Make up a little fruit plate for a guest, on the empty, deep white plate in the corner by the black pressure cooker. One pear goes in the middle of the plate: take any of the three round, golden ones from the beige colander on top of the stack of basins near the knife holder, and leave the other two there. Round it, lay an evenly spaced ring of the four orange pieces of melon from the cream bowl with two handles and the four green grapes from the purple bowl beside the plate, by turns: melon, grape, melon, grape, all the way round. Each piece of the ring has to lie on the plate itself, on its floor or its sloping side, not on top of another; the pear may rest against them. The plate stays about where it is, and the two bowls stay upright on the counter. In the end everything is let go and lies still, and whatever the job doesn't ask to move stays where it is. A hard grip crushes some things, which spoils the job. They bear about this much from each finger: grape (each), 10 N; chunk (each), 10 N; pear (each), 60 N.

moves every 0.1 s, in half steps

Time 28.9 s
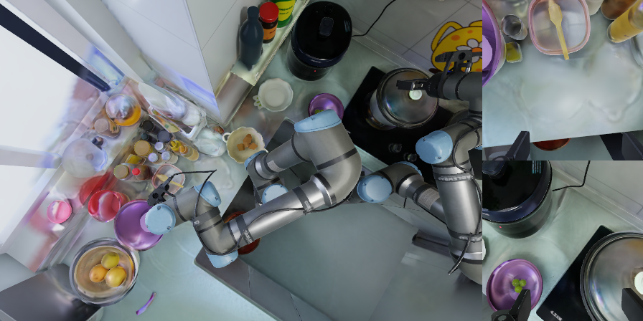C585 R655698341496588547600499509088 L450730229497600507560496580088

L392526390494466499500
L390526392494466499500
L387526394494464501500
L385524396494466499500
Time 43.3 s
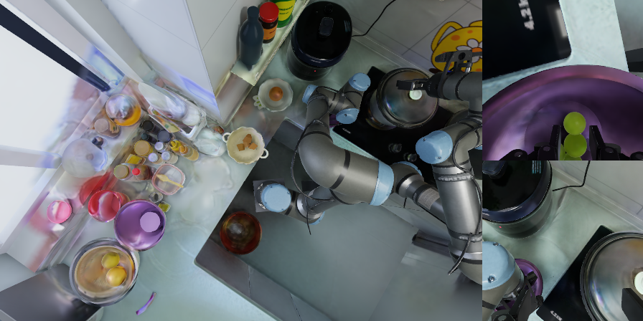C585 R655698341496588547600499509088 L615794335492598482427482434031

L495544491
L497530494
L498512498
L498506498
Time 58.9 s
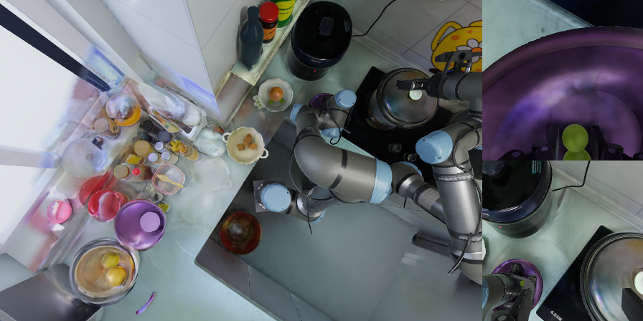C585 R655698341496588547600499509088 L614800344506599513497513401034

L500502500498500502489
L500500500500500500490
hold
hold
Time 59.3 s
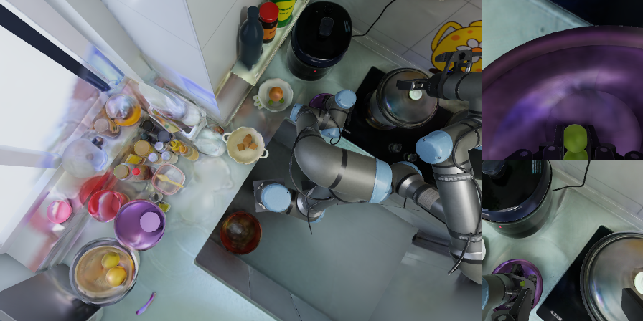C585 R655698341496588547600499509088 L614800344506599513498513401024

hold
hold
L500488500
L498476498
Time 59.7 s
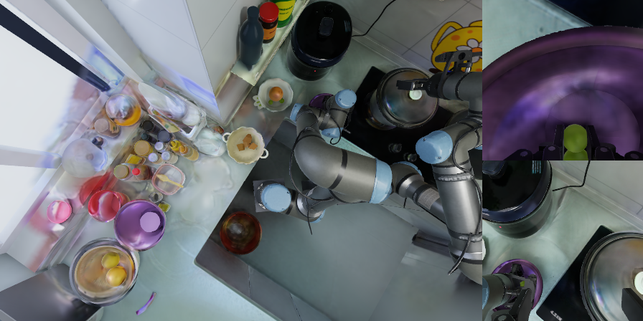C585 R655698341496588547600499509088 L614799344506599512497512401024

L497446495
L497426494
L497426494
L497444495
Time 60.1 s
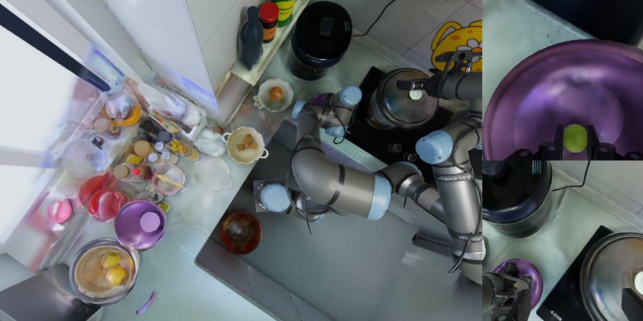C585 R655698341496588547600499509088 L613787342506599512497512401024

L498472498
L500488500
hold
hold
L494480501
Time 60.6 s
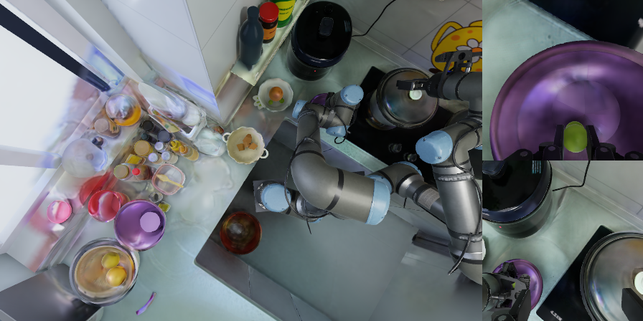C585 R655698341496588547600499509088 L613785342506599512497512401024

L488460502
L443446520500508502500
L404448537498514502500
L367466557498518502500
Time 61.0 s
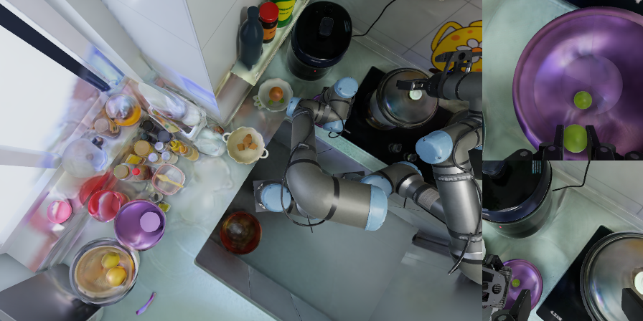C585 R655698341496588547600499509088 L601776346506599511492511401024

L364482562500518500500
L360498564500518502500
L360498564500518502500
L360500564498518502500
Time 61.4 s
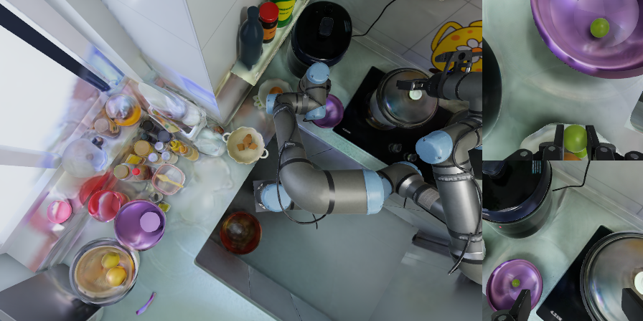C585 R655698341496588547600499509088 L575775358506599510480511403024

L360500564498520500500
L360506564498520500500
L360510564500520500500
L378540554500522502500
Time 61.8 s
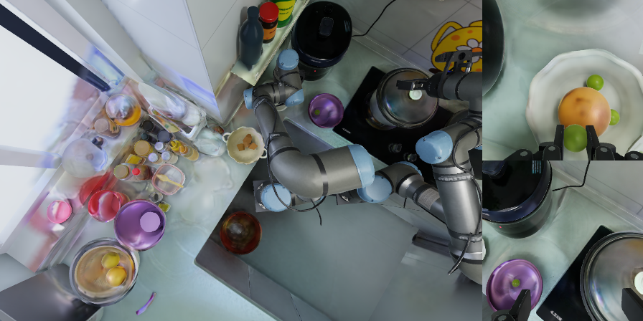C585 R655698341496588547600499509088 L550776370507599508468510406024

L397568543500522502500
L445598519498520502500
L479604505500514500500
L505582493500510500500
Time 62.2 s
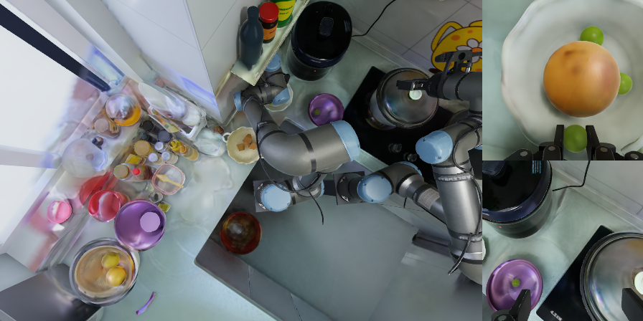C585 R655698341496588547600499509088 L540792373507599507457510410024

L509556493
L505524495
L505512497
hold
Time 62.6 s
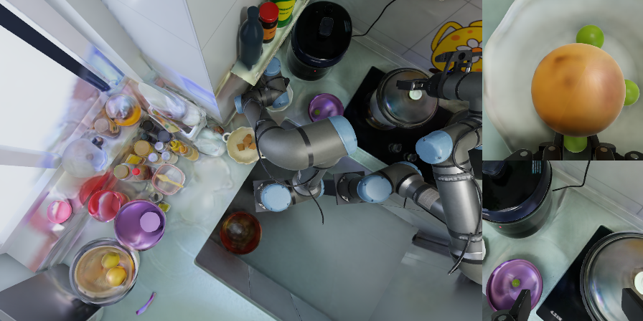C585 R655698341496588547600499509088 L541797372507599507456510411024

hold
L500502500498500500510
L500502500498500500510
L500500500500500500509
hold
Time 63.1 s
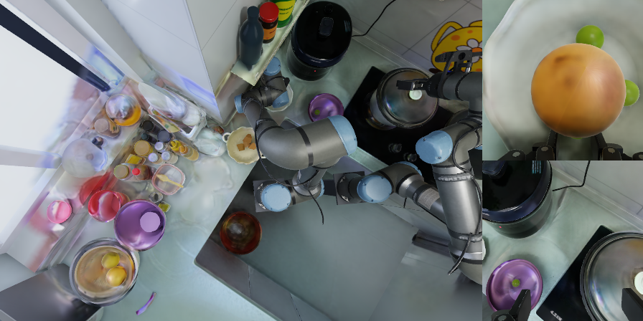C585 R655698341496588547600499509088 L541797372507599507456509411034

hold
hold
hold
L498478500
L496456497
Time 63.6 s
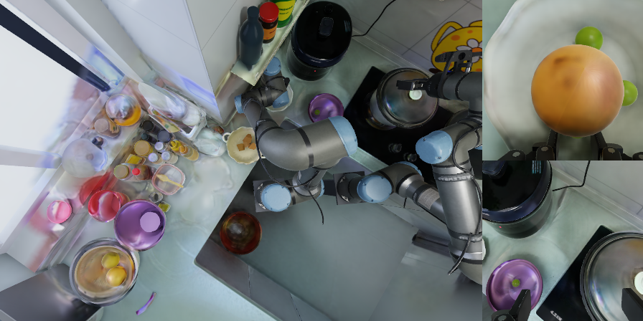C585 R655698341496588547600499509088 L541795372507599507456509411034

L510408487
L523378477500502502500
L570388461501502504500
L602424449501504506500
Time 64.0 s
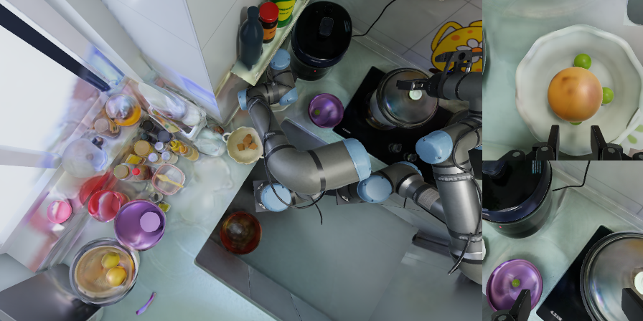C585 R655698341496588547600499509088 L548776367506600507455509411034

L635474440501504508500
L640498438499504508500
L646518439499504508500
L643518441499504506500
